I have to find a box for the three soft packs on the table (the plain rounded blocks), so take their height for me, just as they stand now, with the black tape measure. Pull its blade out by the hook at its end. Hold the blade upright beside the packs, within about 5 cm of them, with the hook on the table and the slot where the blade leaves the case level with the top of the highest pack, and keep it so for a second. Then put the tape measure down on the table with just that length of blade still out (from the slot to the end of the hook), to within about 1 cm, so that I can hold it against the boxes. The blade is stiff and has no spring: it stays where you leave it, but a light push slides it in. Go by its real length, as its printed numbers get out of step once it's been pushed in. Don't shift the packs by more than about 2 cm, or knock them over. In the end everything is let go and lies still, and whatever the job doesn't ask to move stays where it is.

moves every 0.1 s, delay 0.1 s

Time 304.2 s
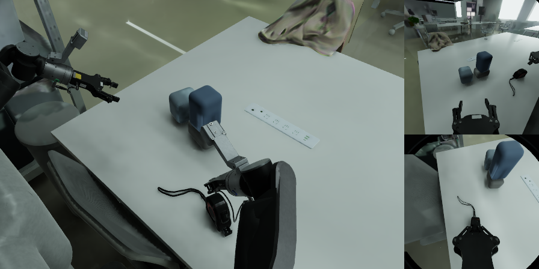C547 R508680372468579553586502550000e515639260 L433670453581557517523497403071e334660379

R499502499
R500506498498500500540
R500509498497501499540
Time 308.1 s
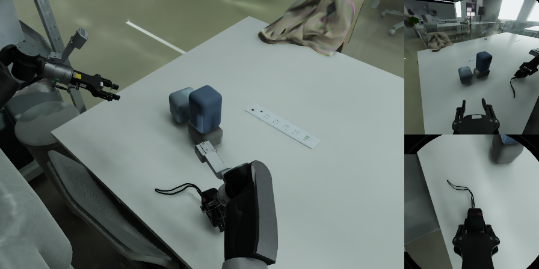C547 R509698369479590538589502545042e516639265 L433670453581557517523497403051e334660379

R490465511510498505490
R488464512511498507490
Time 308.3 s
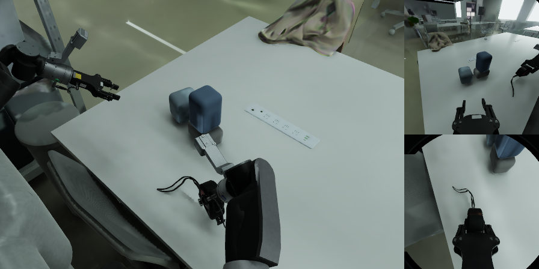C547 R506690372474586544589503546042e516639263 L433670453581557517523497403051e334660379

R488463512512498507490
R489463512513498507490 L506495493500502499500
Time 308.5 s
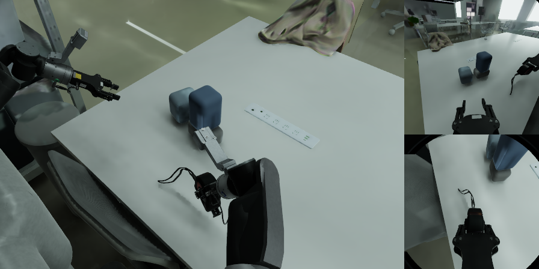C547 R504685373470582549588504547042e516639261 L433670453581557517523497403051e334660379

R489462512513498507490 L512491486500505499500
R490467511512499507490 L514490484500505499500
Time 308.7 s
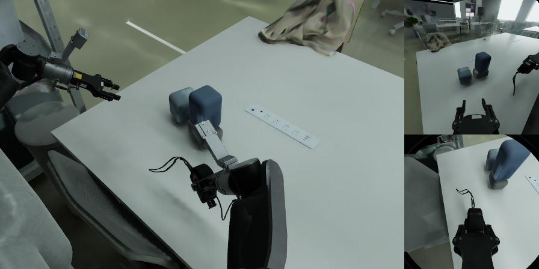C547 R501677376464574557587505549042e515640260 L436668449582556514519497402051e335660380

R490469510512499507490 L516488481500506499500
R490469509512498507490 L520485477499508498500
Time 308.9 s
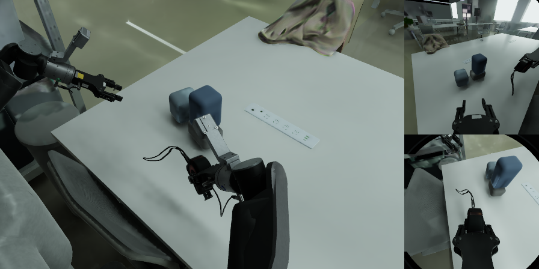C547 R499673377461569561587506550042e514640259 L439667446583555511516497401051e335660381

R490469509512498506490 L521484476500509498500
R491472509512498506490 L521485476500509498500
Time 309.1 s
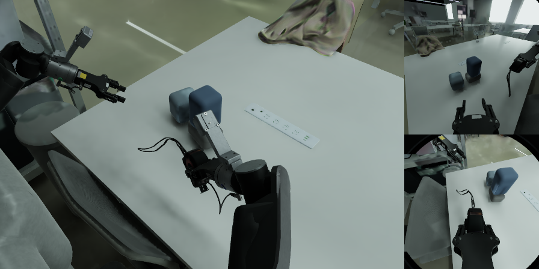C547 R497666379456561566585505552042e513642258 L444663440584554504507496400051e336659383

R491473509512498507490 L522485474500510497500
R492473509511499508490e492513501 L522485474500510497500e503493513
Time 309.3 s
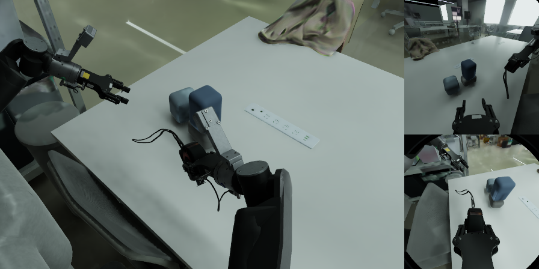C547 R495662380453555569585505553042e512643257 L447660436585553499502495400051e337659385

R495482506507499505490e494511502 L514491484500506498500e500492510
R494482505509499505490 L514493485500507499500
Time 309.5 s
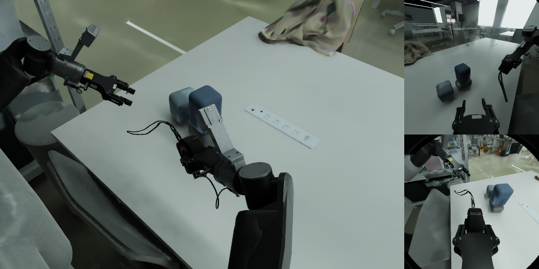C547 R494658382450548572584506554042e511646257 L451658431586551493495495400051e338657387

R494478507511499506490 L519490478500510498500
R492476507512498507490 L523487474500512497500
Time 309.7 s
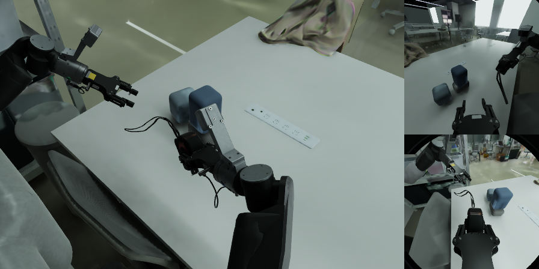C547 R493655382448543574584506555042e510647257 L454656427586550488490495401051e339657389

R492476507513498508490 L523488474500513497500
R493477507514498509490 L523489474499514497500
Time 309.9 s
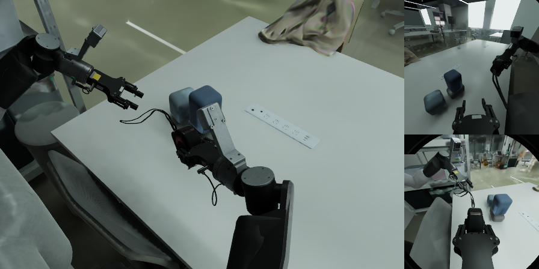C547 R492651384445533577582505556042e509649257 L459654421585548480480495402051e342656392

R494480506512499508490 L519491478499512497500e509490517
R494480505513498508490 L520493478499513496500e510488518
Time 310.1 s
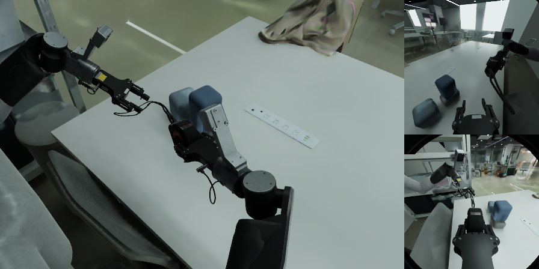C547 R490648385443524579582505558042e507651257 L463651416584545471471494405051e344654395

R494478505515498509490 L520495478500515497500
R496485504510499507490 L515496484500511498500
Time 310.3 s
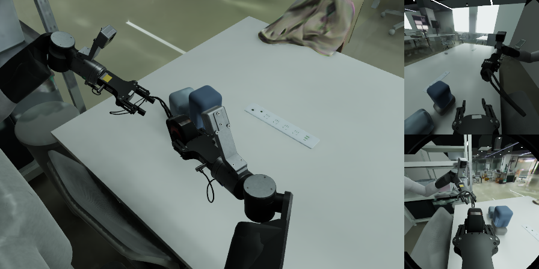C547 R489644386441513579580504559042e505654258 L467651411582543462460495408051e346653399

R497487503510499507490 L514496487500510497500
R497485503512498508490 L513498486499512497500e513489515
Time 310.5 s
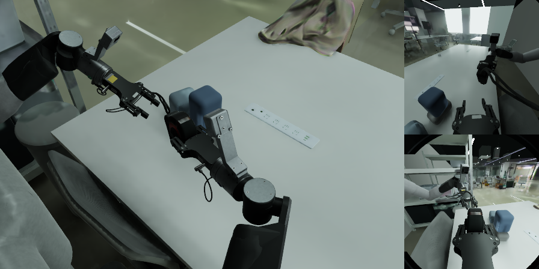C547 R488642386440506580580504560042e503656259 L469650408580542457454496411051e350652401

R497487503512498508490 L513498487499512497500e511486516
R498488503511499507490 L510500492500511498500
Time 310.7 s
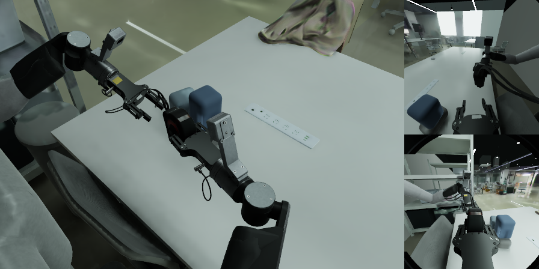C547 R488641387438496579579503562042e501658260 L472649405576539449446496416051e352650404

R499489502510499507490 L508499492500510498500
R499490501509499506490e489512510 L508499494500508498500
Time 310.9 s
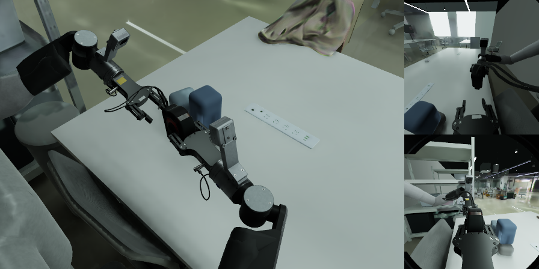C547 R487639387438487577578503563042e499661262 L474649403572538442438497421051e356648406

R500492502508499505490 L506499495500507498500e507486511
R500493502506500503490 L505500497500505499500e501483511
